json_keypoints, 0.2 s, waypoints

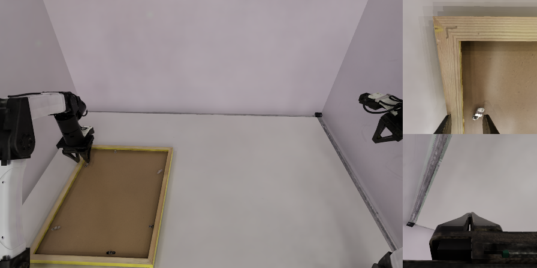R 327 -470 257, 28 17 -95, -50 87 1, 0. L 437 428 36, -3 0 -100, -2 -100 0, 33. Camera -168 3 688, 76 0 -65, 1 -100 1
{"right": {"points": [293.7, -490.6, 370.3, 331.8, -478.9, 256.7, 321.8, -461.5, 256.9]}, "left": {"points": [440.5, 427.9, 155.5, 436.2, 401.8, 35.5, 437.3, 455.0, 35.6]}}

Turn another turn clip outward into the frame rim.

{"right": {"points": [293.7, -490.6, 370.2, 331.8, -478.9, 256.6, 321.8, -461.6, 256.8]}, "left": {"points": [429.7, 371.4, 177.6, 427.6, 341.6, 57.5, 428.5, 402.3, 57.7]}}
